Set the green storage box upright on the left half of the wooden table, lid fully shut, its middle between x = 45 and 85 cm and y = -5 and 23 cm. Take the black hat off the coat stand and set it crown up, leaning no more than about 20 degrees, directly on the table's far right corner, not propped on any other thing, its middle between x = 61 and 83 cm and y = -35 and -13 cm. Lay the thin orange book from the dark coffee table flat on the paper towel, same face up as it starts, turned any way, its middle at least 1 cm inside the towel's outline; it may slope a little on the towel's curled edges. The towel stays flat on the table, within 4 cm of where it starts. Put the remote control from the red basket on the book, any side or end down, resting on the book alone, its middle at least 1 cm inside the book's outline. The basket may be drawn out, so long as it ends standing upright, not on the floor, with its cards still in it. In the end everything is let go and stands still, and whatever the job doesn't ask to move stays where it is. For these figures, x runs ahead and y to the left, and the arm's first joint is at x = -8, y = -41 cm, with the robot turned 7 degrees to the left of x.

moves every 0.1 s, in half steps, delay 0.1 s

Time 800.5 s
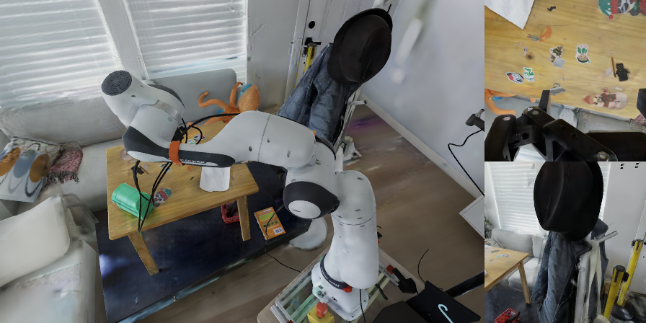C548 R428648408493592540413514452087e543615345

R627408560526556503500
R627410560527554505500
R629412558527552505494
R630414557527552505494
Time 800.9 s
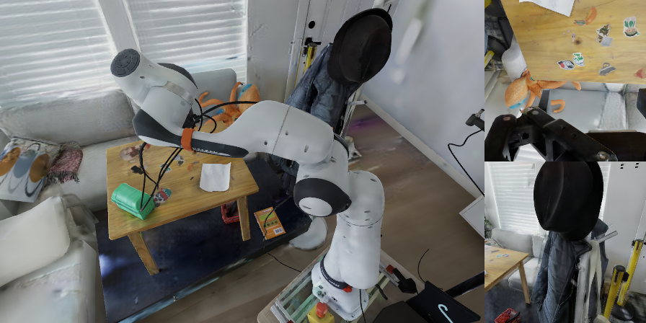C548 R446634418504587550404517478086e549611344

R619426548525546505492
R604438541523540506500
R594448534522534505500
R572466524517526504500
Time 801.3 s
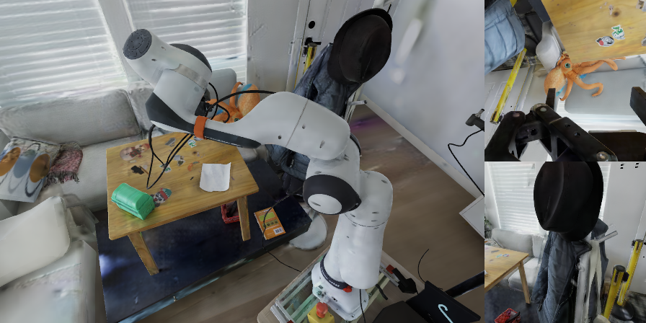C548 R462622427513582556401516501077e554609344

R573470522517524504494
R577468523517526504494
R589464528520528504500
R576470522516522503500
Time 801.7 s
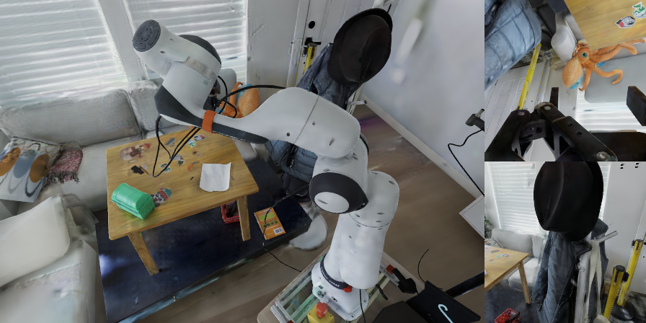C548 R472616431519579559402513513071e558607343

R577470523517522504494
R582470524517524504494
R591466529519526505500
R576474522516520506500
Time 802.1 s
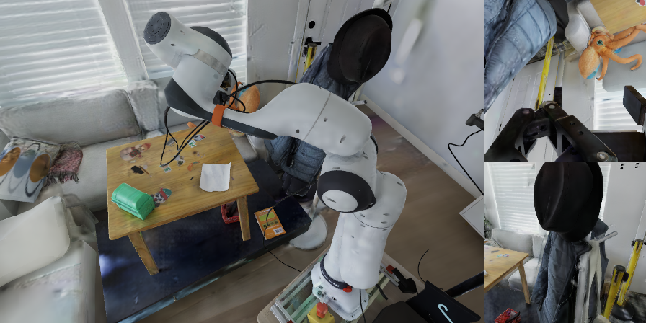C548 R482610435524575561404511524065e562605343

R577474523516520506494
R582472524517522504494
R591468529520524504495
R574476523517520504500
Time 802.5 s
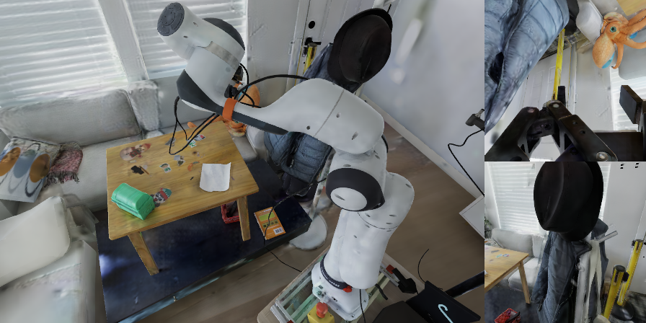C548 R492605439528573563406507534059e566604342

R577474523517520504494
R580472523517522504494
R587466526520524504494
R572474524517520504500
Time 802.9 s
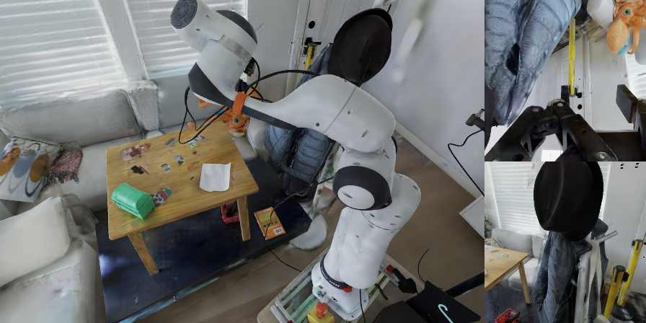C548 R503600443533570563410503544052e570603342

R573474525517520504493
R576472525517522504493
R586466528520524504495
R570472522519520503500
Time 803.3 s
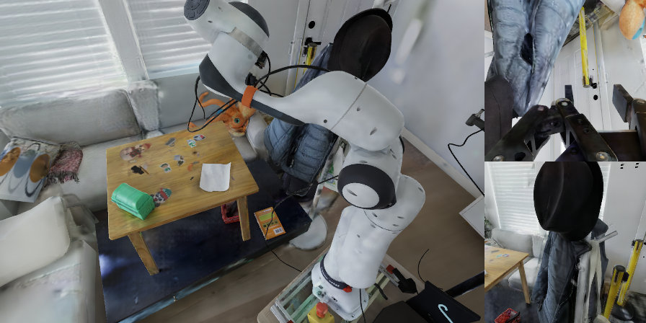C548 R514595447538567564415498553045e573602342

R572470524519520503494
R576470525519520503494
R583466528520524504495
R570472522517520504500
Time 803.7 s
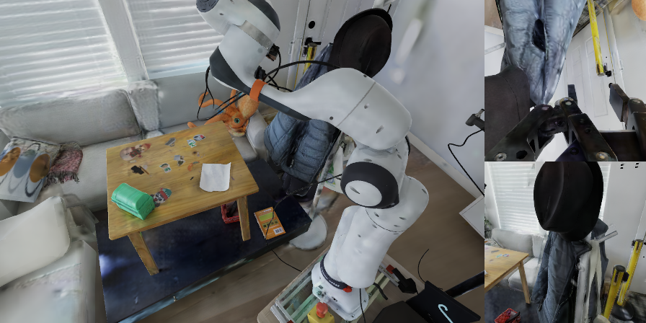C548 R524590451543564564421493560039e576602342

R572470524517520504493
R573466525519520503493
R581460528520524504494
R566466524519520503500
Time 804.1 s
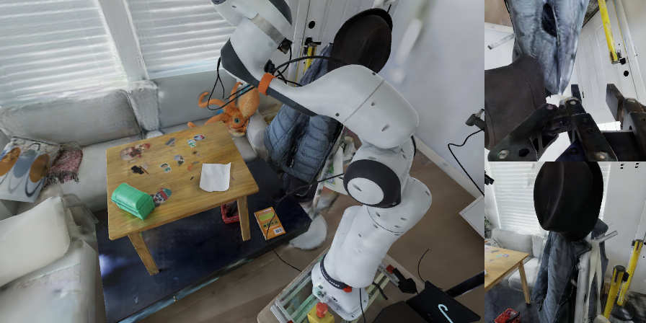C548 R535586455548562562427488567032e578601342

R566464527519520503495
R569462529520522504495
R578460534522526505500
R564466530519522503500
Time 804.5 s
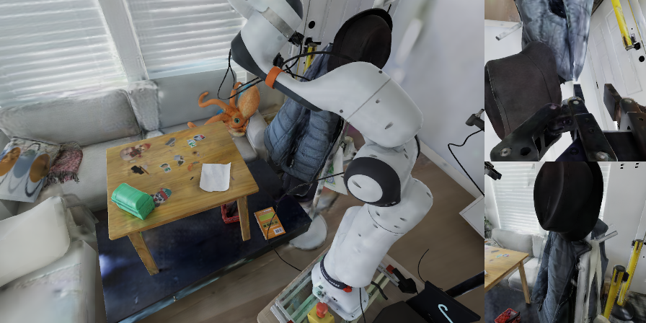C548 R546582458553560561435483574027e579601343

R565466534519522503500
R566466537520524501500
R575462545522528502500
R559468542520524501500
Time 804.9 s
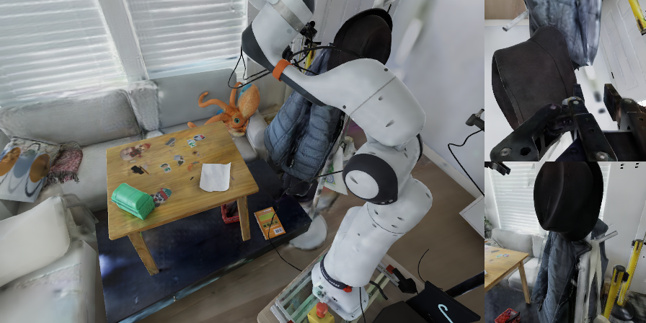C548 R557578461557558558444477579027e580601344

R561470546521526500500
R563470550523526501500
R568470552523528501500
R559472547521524500500
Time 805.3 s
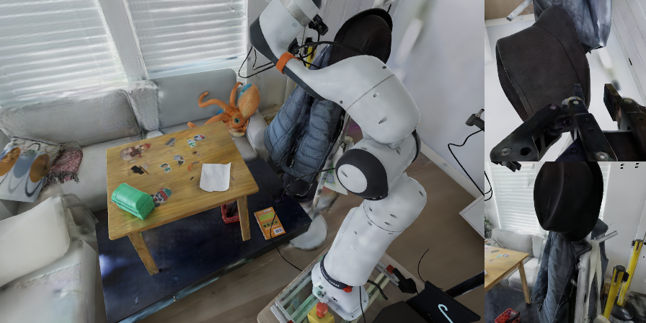C548 R568576466563556553454472584027e578602347

R552474544518522500500
R542478540518520500500
R535480540517518501500
R530484539516514500500
